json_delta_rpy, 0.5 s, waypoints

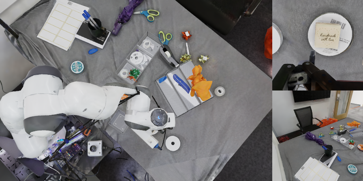R 406 -357 120, 1 1 -100, 1 100 1, 74. Camera 264 -367 1351, 17 16 -97, 70 -72 0

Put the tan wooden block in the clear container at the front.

{"arm": {"position": {"x": -9.9, "y": -11.6, "z": -72.3}, "rotation": {"roll": -0.9, "pitch": 0.8, "yaw": -1.6}}}
